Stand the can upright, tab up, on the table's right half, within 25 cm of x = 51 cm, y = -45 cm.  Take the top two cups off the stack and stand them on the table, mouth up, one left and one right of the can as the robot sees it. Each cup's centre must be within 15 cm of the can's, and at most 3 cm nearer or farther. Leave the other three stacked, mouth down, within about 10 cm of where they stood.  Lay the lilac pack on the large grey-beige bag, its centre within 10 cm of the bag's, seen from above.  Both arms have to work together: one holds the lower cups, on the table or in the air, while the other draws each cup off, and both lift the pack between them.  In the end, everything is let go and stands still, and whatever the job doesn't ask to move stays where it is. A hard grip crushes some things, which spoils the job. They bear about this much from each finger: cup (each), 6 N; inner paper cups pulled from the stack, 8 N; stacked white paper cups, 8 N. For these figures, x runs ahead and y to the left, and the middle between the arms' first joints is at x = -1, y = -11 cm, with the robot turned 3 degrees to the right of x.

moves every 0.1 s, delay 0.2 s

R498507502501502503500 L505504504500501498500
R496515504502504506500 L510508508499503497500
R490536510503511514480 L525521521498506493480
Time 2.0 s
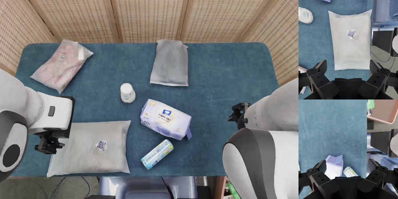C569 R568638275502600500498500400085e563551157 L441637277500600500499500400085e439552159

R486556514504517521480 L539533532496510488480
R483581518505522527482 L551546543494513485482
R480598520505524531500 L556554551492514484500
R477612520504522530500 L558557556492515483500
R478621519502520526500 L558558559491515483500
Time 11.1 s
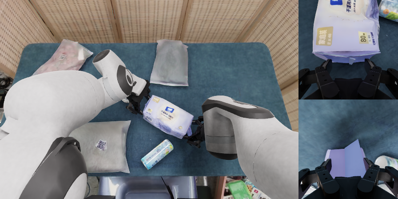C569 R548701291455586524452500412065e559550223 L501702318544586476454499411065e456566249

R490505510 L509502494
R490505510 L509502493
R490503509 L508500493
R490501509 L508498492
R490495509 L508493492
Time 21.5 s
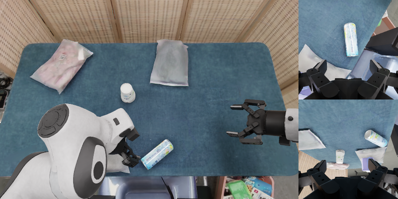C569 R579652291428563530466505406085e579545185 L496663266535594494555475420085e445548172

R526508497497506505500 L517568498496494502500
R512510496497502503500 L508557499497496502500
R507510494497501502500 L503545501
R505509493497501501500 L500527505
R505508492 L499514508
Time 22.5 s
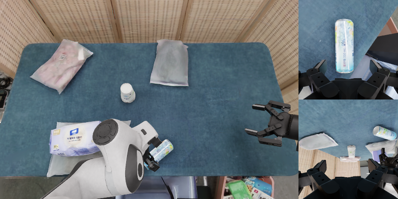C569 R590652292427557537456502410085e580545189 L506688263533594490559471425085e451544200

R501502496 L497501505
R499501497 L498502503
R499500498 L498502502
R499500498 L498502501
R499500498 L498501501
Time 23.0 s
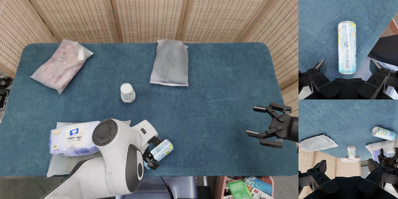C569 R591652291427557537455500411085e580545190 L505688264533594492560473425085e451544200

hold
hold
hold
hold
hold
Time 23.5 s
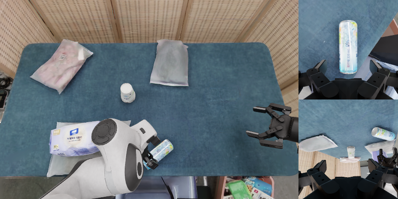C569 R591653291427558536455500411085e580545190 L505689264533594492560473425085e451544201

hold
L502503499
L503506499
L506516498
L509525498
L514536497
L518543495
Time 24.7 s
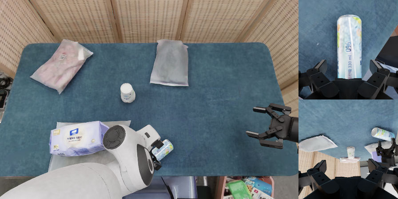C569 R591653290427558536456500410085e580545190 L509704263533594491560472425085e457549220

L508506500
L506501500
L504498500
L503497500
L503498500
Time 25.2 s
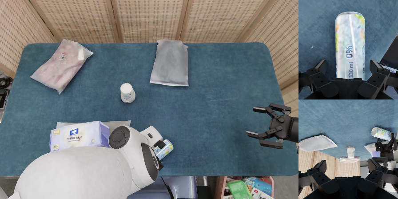C569 R590652290427557536456500410085e580545189 L511709263533594490560471425085e460553229

L503498499
L502498499
hold
hold
hold
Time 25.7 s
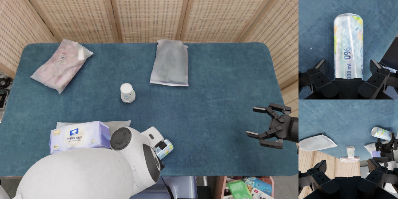C569 R590652290427557536456500410085e580545189 L512709263533594491560472425085e460553229

hold
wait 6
L499498501500499500479
L499498501500499500479
L499498501500499500475
L499498501500499500489
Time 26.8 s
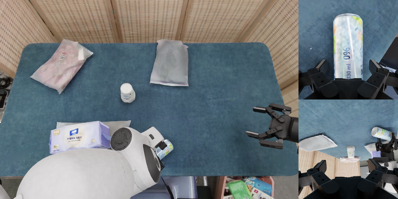C569 R590652290427557537456500410085e580545189 L512709263533594491560472425068e460553228

L499498500500499500488
L499499500500499500494
L499500499500500500487
L499501498500500500492
L499500498500500500492
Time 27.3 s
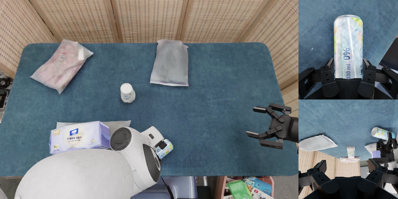C569 R590652290427558537456500410085e580545189 L512708263533594492560473425052e460553228

L499500498500500500492
L499499499
L499497499
L499494499
L499490499
L500481499
L501473499
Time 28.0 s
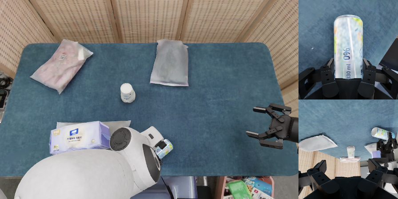C569 R590652290427558537455500410085e580545189 L512708263533594492561473426052e460553227

L505457502
L508443505
L518432514499496499490
L526426521499492498490
L539437532496480494490
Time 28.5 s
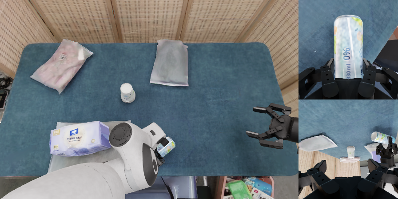C569 R590652290427558537455500410085e580545189 L515696266534594492561471426052e457548216

L550450542493470491490
L558471549487459486490
L563488552481453481490
L566502556476450478490
L568511560473450478490
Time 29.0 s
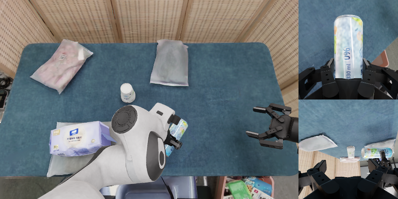C569 R590652290427558537455500410085e580545189 L530675280549587501580456459052e454546209

L570515562468452477490
L572514564465453475490
L573512566462456473490
L571510568460459472490
L569508568457463471490
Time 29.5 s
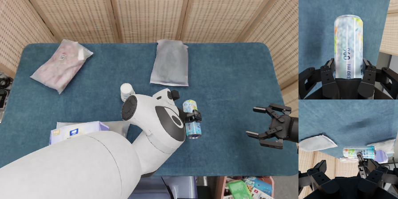C569 R590652290427558537455500410085e580545189 L552675298571570509565430530052e459554229

L568506568454466469490
L560505562452470469490
L553505556450473468490
L540508543450477470490
L529509533451481471490
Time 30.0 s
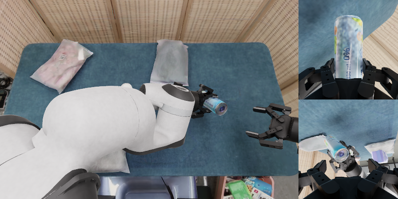C569 R590652290427558537455500410085e580545189 L572675315587549511520445581052e463567248

L518517523459487476490
L512522517468491480490
L508524513479494486490
L507523511488496490490
L508515510493498493490
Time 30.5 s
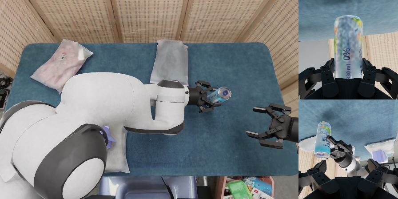C569 R590652290427558537455500410085e580545189 L579681323596527510492492599052e462581260

L508507510496498494490
L507500510497499495490
L506498509498499495490
L506498508498499496490
L505499507498499496490
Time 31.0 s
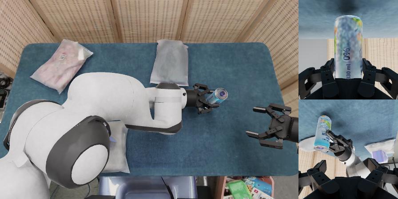C569 R590652290427558537455500410085e580545189 L579686324596524510490498599052e461587264

L504500507498499496490
L503501505498499497490
L501502504
L500501501
hold
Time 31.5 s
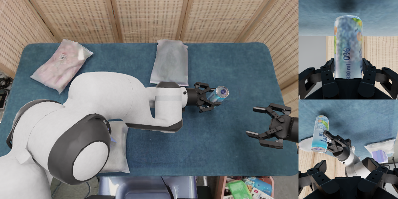C569 R590652290427558537455500410085e580545189 L581686326597521511489501599052e461589265

L500499498
L500498498
L500499498
hold
hold
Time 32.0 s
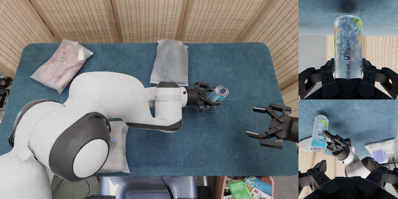C569 R590652290427558537455500410085e580545189 L581686326597520511488501599052e461590266

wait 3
L499501499
L499501499
L498504499
L498507499
L498511499501501500490
L498515499
L498519499
L499521498
L500519498501501498490
L502516499
L502512501502501498490
L503510502503501498490
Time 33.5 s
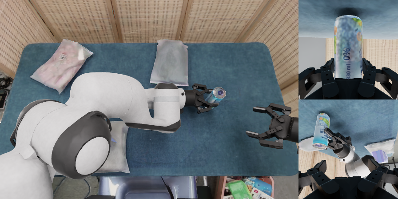C569 R590652290427558537455500410085e580545189 L580690325597521511489502599052e461592267

L503507503503501498533
L503507503503500499533
L503507503502500499533
L502509502502500500521
L501511500502500500510
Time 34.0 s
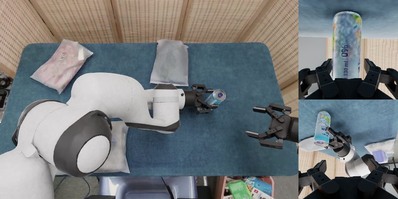C569 R590652290427558537455500410085e580545189 L580690326598519510489502599075e461593267

L501510500
L501508500
L501504501
hold
L500498501
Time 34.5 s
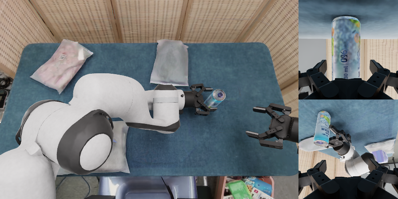C569 R590652290427558537455500410085e580545189 L580693325598519510489500599085e461595268

L500497500
L499498499
L494495499
L489492498
L476478497
L463463495
L458443493
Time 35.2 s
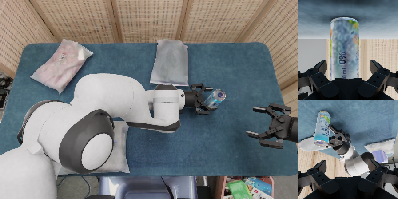C569 R590652290427558537455500410085e580545189 L580693326598518511489500599085e460593267

L457428489
L459420485499502502500
L460419481500503503500
L447432479511507507500
L434447478522510509500
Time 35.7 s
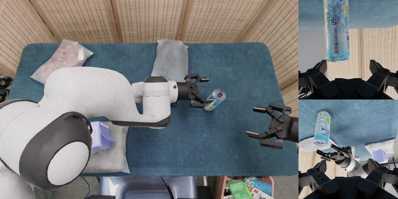C569 R590652290427558537455500410085e580545189 L569670329598516512488497599085e452578260

R493501504 L415468478539515511500
R486502507501500501500 L400485479552519512500
R465503515 L392497479560523512500
R447505522502501503500 L390502480564526511500
R428506529502502505500 L393502480565528510500
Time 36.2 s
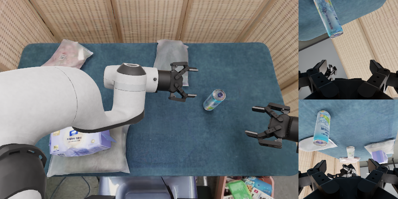C569 R588653292427558536456500410085e579545190 L542655326597524503510446584085e444561245

R418507531502502505500 L397501480565529508500
R416506531503502505500 L400500481564531506500
R417506530503502505500 L402499481564533505500
R420507530503502505500 L402499482563535503500
R423509531503502504500 L403498484563536502500
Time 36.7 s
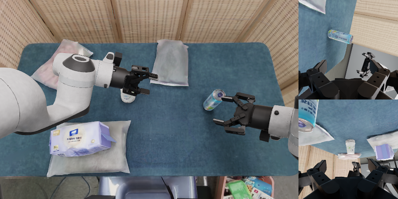C569 R561655302425554537456500410085e577544193 L506656323593535493536407513085e435556238

R424511532503502503500 L404497486561538499500
R425512535503501502500 L405497489561539498500
R425511539504501502500 L405497491559541496500
R426511542504501502500 L405497492558543495500
R426518543504502502500 L411498494552541495500
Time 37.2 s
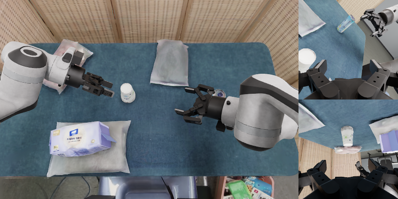C569 R526657312422549539454498411085e568545205 L464657317586549482516443420085e426555234

R426525544504502502500 L417501497546538494500
R428538544504502502500 L434503499531528495500
R430548544504502502500 L448505500520519496500
R445551539504502501500 L468505501509511497500
R458550534504502501500 L482505500504506498500
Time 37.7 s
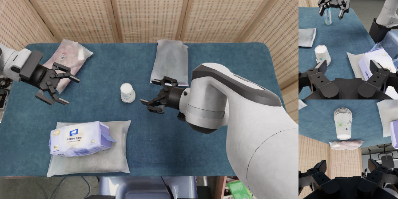C569 R498664322420544540454498411085e555549219 L435655315579558477477493403085e419556233

R478537526504502501500 L492504500501504499500
R492524521504502501500 L496503499
R500507517504502501500 L497502498
R503495514505502502500 L498501498
R503489512505502502500 L498502497
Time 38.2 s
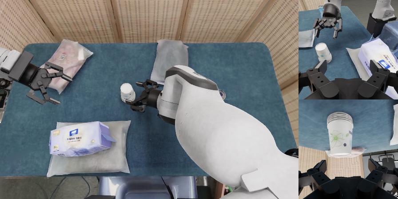C569 R484683328420546540454497411085e541560235 L429656315578558476471500404085e416558235

R504488511505502502500 L498502498
R504489510504502502500 L499501499
R504490510504502502500
R504491508504502502500
R504493506503502502500
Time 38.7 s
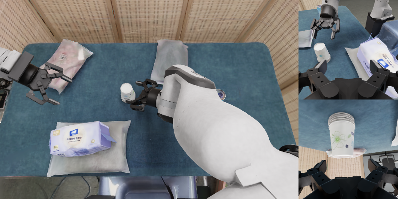C569 R484682330420545541454499411085e540561236 L428656314578558474469499405085e416558235

R503496502
R502497500
R500499498
R500499497
R500499497
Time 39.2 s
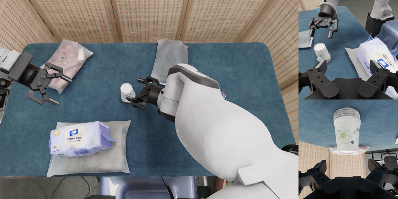C569 R485681332420542543452500412085e541561236 L428656315578557475469500405085e416558235

R500499497
R500499497
R500499497
R500499497
R500499497
R500499498
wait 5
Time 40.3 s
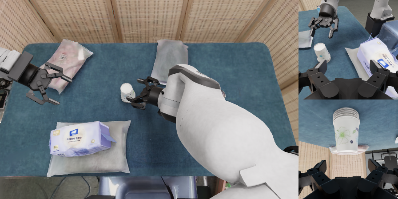C569 R485680331420542544452500412085e541560236 L428656315578557475469500405085e416558235

R497502501
R495504502
R489509506
R483514510
R477521515
R472528520
R471533523
R472535524
R476532522499499497500
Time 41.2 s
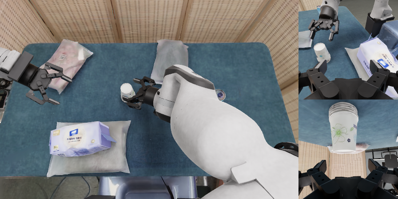C569 R479682333420540544452500412085e538563238 L428656315578557475469500405085e416558235

R480528520499500497500
R485523518
R488520515
R491516513
R493515511
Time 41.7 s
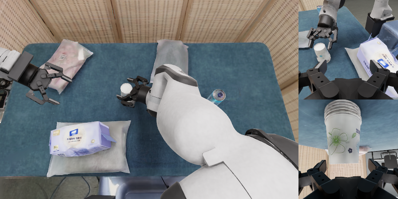C569 R473688336419540543453500412085e534568242 L428656315578557475469500405085e416558235

R494513510
R495513509
R495513509
R495513508
R495512508
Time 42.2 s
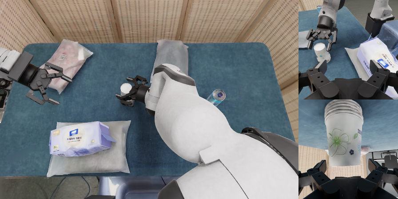C569 R473689337420541543452500412085e533570243 L428656315578557475469500405085e416558235

R495509506
R497506504
R500501502
R501498500
R502497499
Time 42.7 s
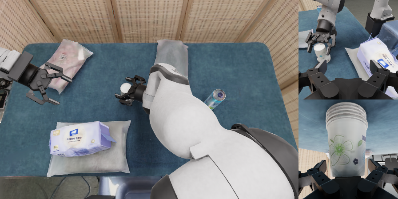C569 R471693339421543543452501412085e531572244 L428656315578557475469500405085e416558235

R502497498
R502497498
R502497498
R502497498
R502497498
R502497498
R502497498
R502497498500500500469
R502497498500500500469
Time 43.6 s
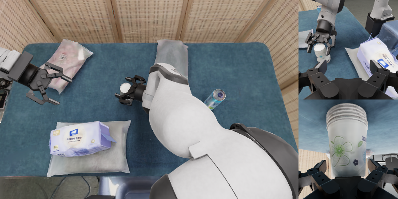C569 R471693340421543543452500412085e531572244 L428656315578557475469500405085e416558235

R502497498500500500472
R502498498500499500486
R501499498
hold
hold
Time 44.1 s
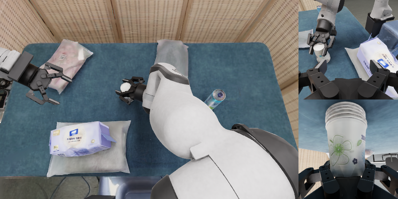C569 R471692339421543544452500412054e531572244 L428656315578557475469500405085e416558235

hold
hold
hold
hold
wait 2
R500498500 L501501501
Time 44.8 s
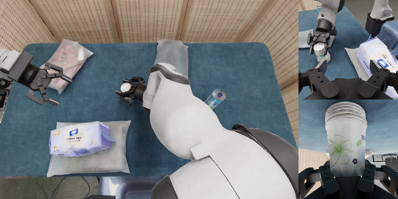C569 R471692339421543543452500412054e531572244 L428656314578557475469500405085e416558235

R500496500 L503501501500500499500
R500488501 L513501504499501496500
R500480500 L524502507497501493500
R501468500 L543503512495502488500
R502458499 L559504519494502483500
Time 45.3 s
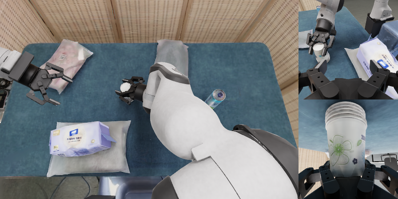C569 R471690339420543542453500412054e532570243 L429656314578557474468499405085e416559236

R506447496 L574507525492502478500
R510440493 L582509529491503475500
R519435485 L583509533490503474500
R527434479 L581509535490503473500
R538436470 L571507533491502475500
